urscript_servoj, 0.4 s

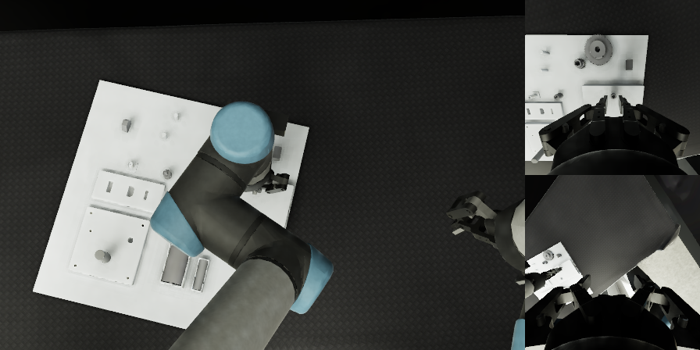R joints -204 -116 116 -89 -89 18, 331 -244 318, 0 2 -100, -67 -74 -1, 85. L joints -218 -72 117 -135 -90 -21, 485 49 63, 0 0 -100, -28 -96 -1, 23. Camera 246 34 1099, 24 -1 -97, -5 -100 0
servoj([-3.5562, -2.0277, 2.0207, -1.5477, -1.5526, 0.3228]) # right
rq_move(0) # right
servoj([-3.7987, -1.2592, 2.0410, -2.3501, -1.5671, -0.3749]) # left
rq_move(185) # left

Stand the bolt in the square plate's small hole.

servoj([-3.7988, -1.2555, 2.0363, -2.3533, -1.5662, -0.3752]) # left
